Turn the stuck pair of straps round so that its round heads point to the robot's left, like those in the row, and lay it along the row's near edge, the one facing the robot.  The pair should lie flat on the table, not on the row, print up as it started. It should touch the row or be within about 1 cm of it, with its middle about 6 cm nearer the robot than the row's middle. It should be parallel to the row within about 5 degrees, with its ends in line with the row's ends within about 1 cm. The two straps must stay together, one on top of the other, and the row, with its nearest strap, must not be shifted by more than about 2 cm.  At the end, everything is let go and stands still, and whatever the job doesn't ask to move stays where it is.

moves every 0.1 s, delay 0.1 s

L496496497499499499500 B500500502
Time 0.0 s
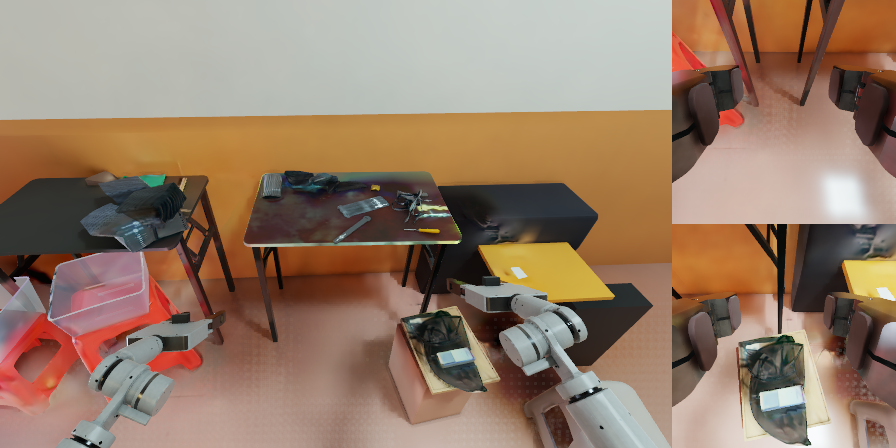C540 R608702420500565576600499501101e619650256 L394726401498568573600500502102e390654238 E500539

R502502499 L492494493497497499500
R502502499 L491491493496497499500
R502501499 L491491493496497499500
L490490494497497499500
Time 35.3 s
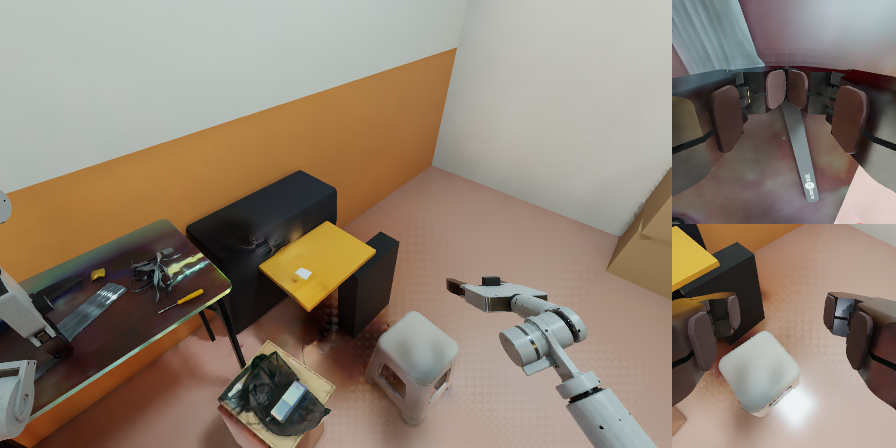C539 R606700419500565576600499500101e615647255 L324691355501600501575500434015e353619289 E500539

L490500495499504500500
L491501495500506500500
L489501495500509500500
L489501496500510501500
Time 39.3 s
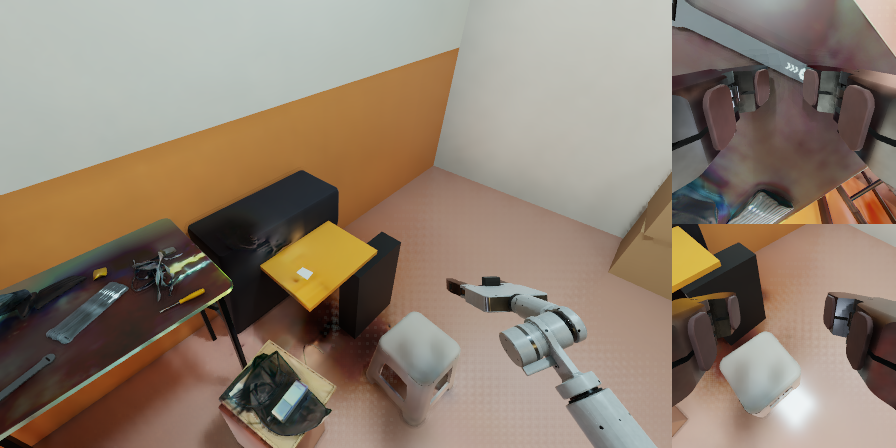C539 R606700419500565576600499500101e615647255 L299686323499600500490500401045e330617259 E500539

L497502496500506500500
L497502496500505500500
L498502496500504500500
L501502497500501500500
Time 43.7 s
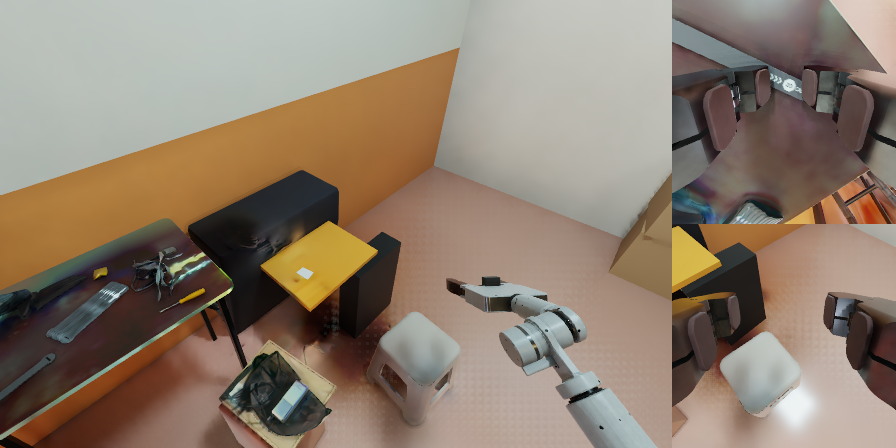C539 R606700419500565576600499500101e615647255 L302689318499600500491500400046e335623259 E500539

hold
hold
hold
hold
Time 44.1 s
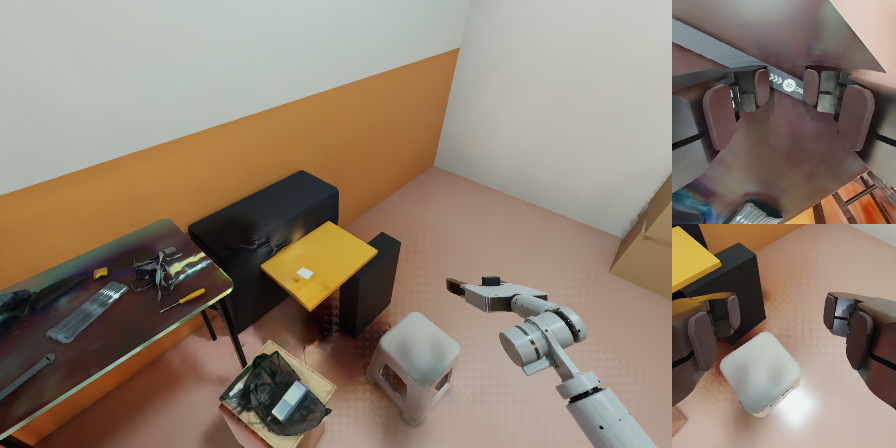C539 R606700419500565576600499500101e615647255 L302689318499600500491500400045e335623259 E500539

hold
hold
hold
hold
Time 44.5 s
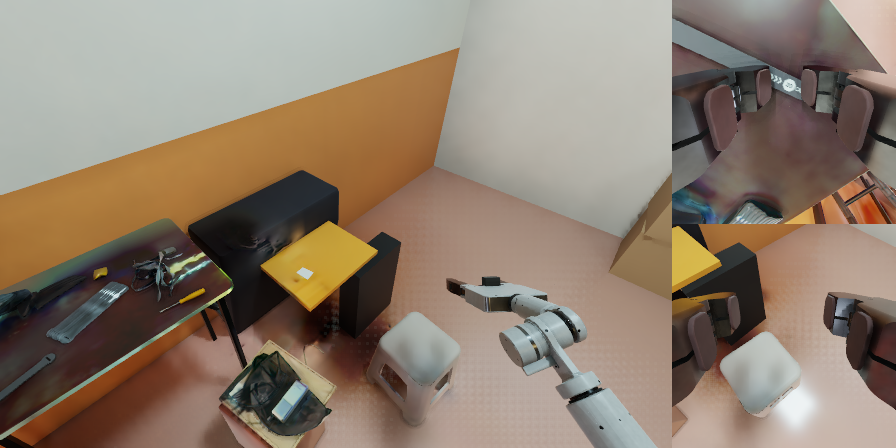C539 R606700419500565576600499500101e615647255 L302689318499600500491500400045e335623259 E500539

hold
hold
hold
hold
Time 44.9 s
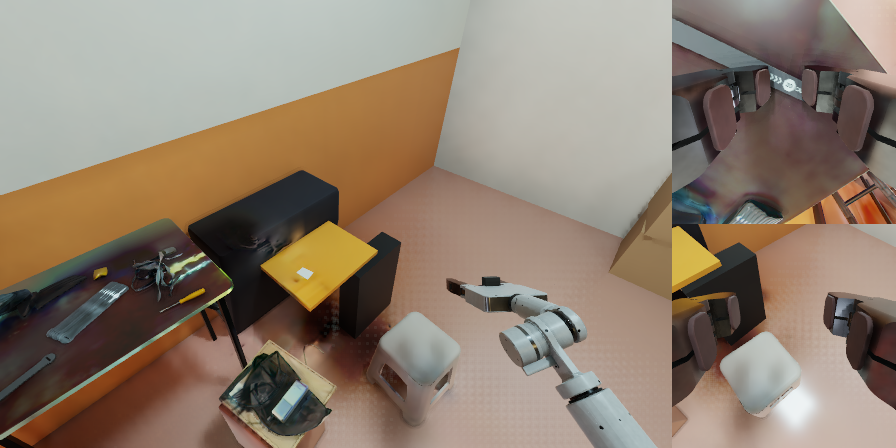C539 R606700419500565576600499500101e615647255 L302689318499600500491500400048e335623259 E500539

hold
hold
hold
hold
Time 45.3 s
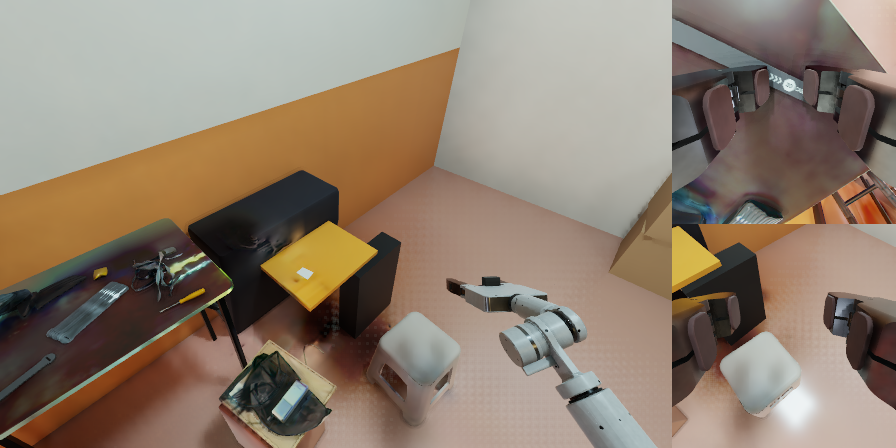C539 R606700419500565576600499500101e615647255 L302689318499600500491500400046e335623259 E500539

hold
hold
hold
hold
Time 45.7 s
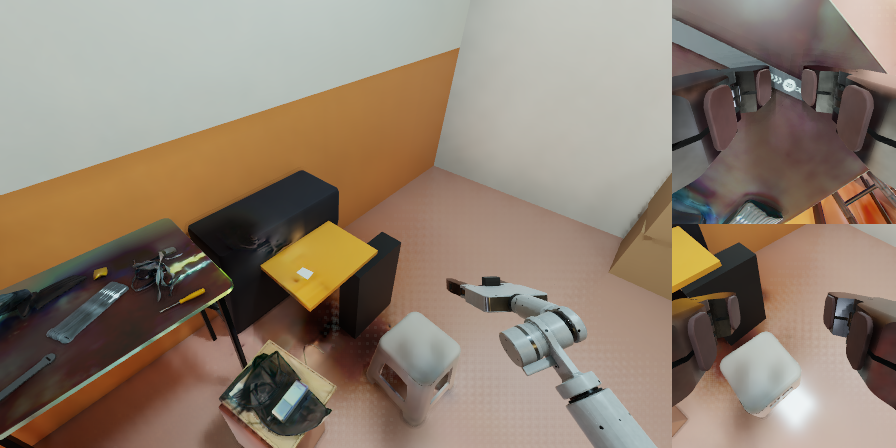C539 R606700419500565576600499500101e615647255 L302689318499600500491500400045e335623259 E500539

hold
hold
hold
hold
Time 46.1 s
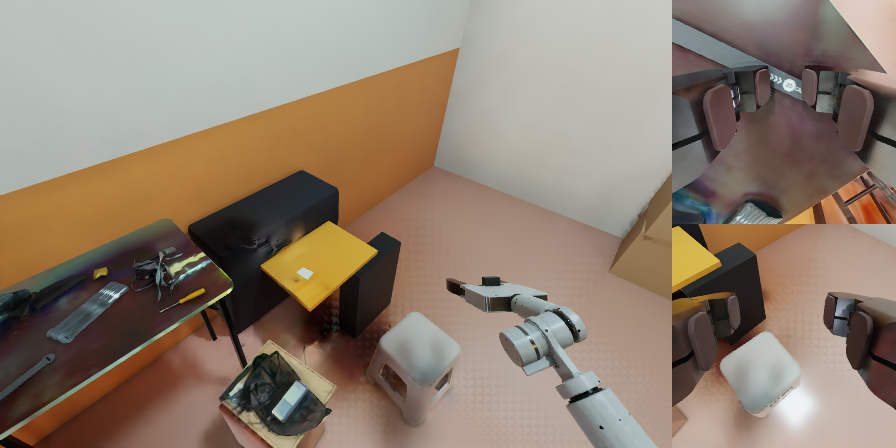C539 R606700419500565576600499500101e615647255 L302689318499600500491500400046e335623259 E500539

hold
hold
hold
hold
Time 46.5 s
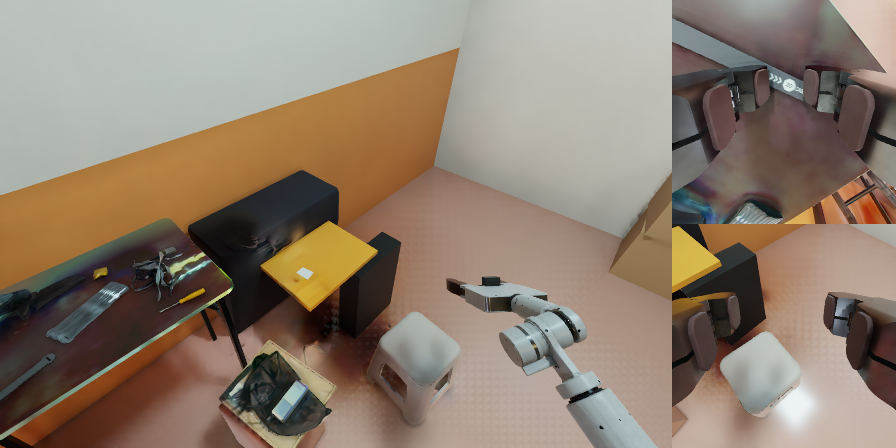C539 R606700419500565576600499500101e615647255 L302689318499600500491500400046e335623259 E500539

hold
hold
hold
hold
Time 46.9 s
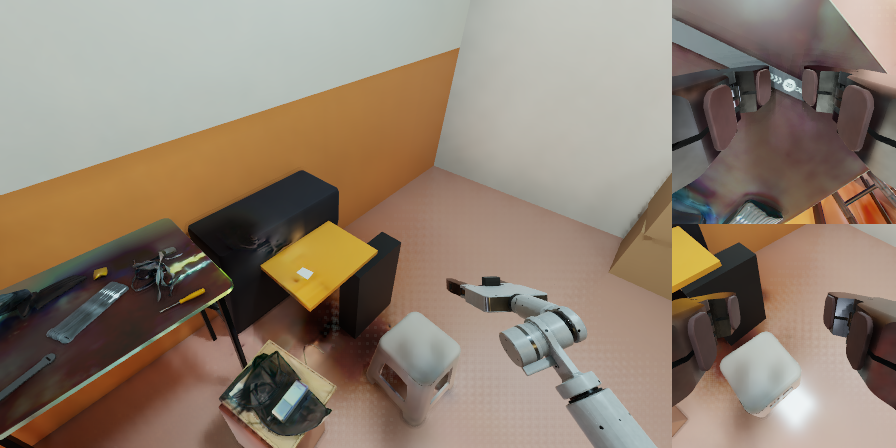C539 R606700419500565576600499500101e615647255 L302689318499600500491500400044e335623259 E500539

L499500500500500500505
hold
hold
L500499500500500500505
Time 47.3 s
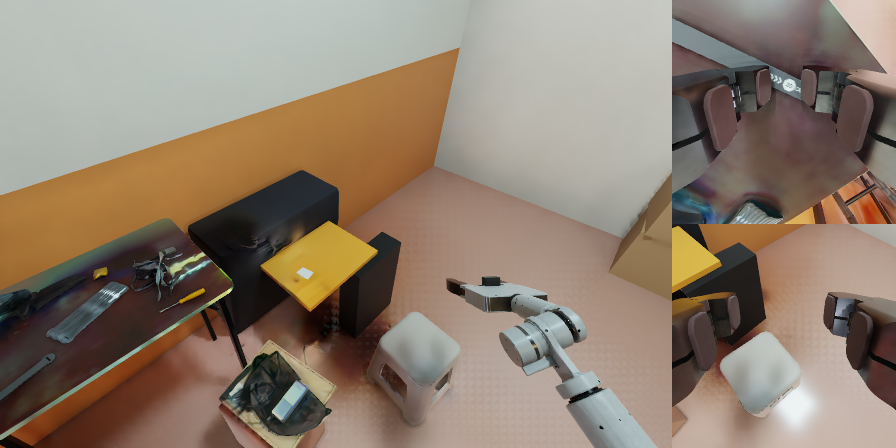C539 R606700419500565576600499500101e615647255 L302689318499600500491500400048e335623259 E500539

hold
hold
L500500500500500500506
hold
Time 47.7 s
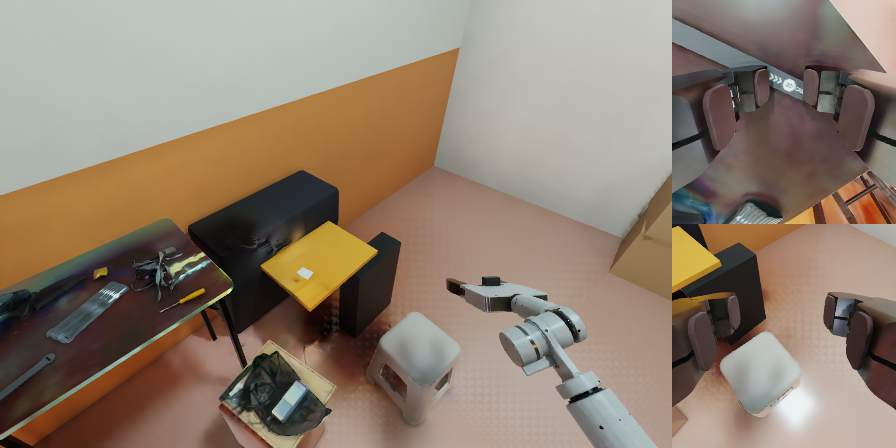C539 R606700419500565576600499500101e615647255 L302689318499600500491500400047e335623259 E500539

hold
L500500500500500500505
hold
hold
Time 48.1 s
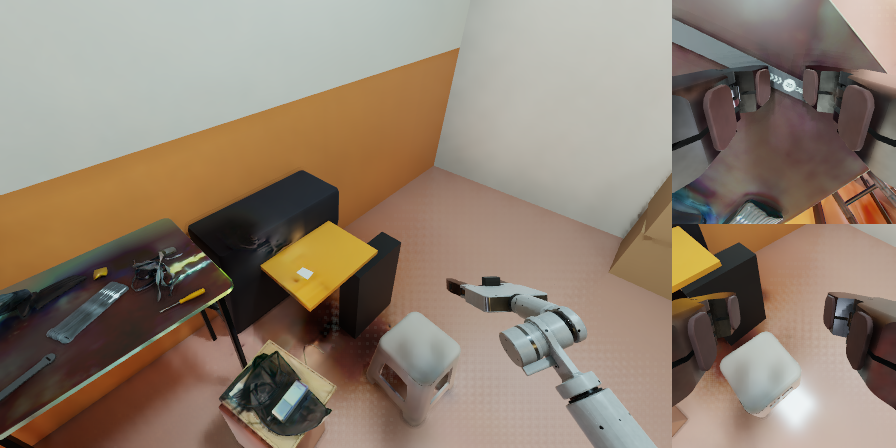C539 R606700419500565576600499500101e615647255 L302689318499600500491500400042e335623259 E500539

L500500500500500500506
hold
hold
L500500500500500500505
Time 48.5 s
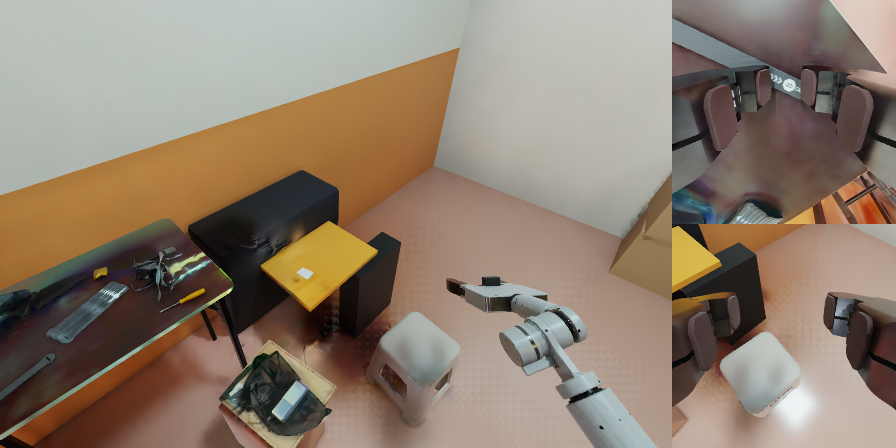C539 R606700419500565576600499500101e615647255 L302689318499600500491500400048e335623259 E500539

hold
hold
L500499500500500500506
hold
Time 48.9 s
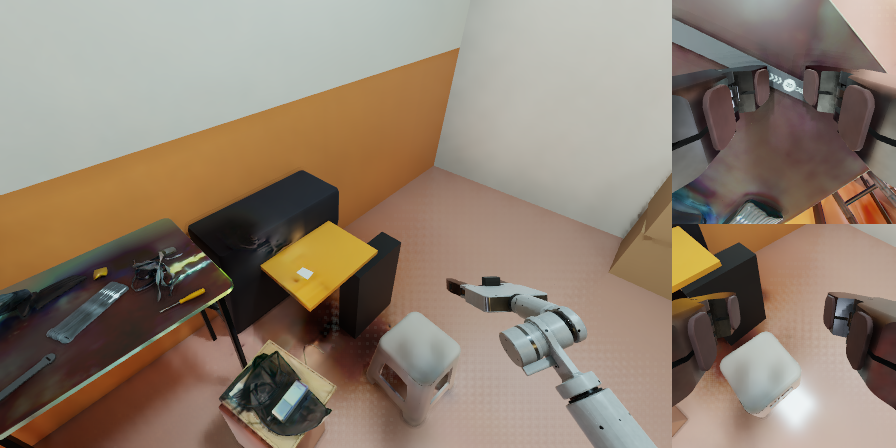C539 R606700419500565576600499500101e615647255 L302689318499600500491500400046e335623259 E500539

hold
L500500500500500500506
hold
hold
